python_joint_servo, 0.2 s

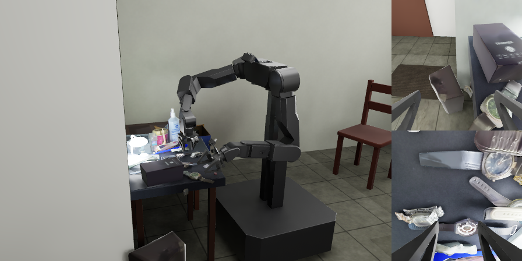R joints -69 22 101 -82 -59 29 67, 414 -68 64, 2 -3 -100, 99 12 1, 52. L joints -5 -5 1 104 4 0 -33, 438 230 97, 92 1 -39, 0 -100 -2, 99. Camera 986 1638 832, -32 -88 -34, -94 34 0
right.servo_j([-1.201, 0.386, 1.765, -1.430, -1.027, 0.511, 1.177])
right.gripper.move(0.052)
left.servo_j([-0.087, -0.091, 0.017, 1.821, 0.073, -0.002, -0.569])
left.gripper.move(0.099)

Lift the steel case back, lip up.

right.servo_j([-1.155, 0.267, 1.741, -1.499, -1.034, 0.440, 1.254])
right.gripper.move(0.054)
left.gripper.move(0.098)
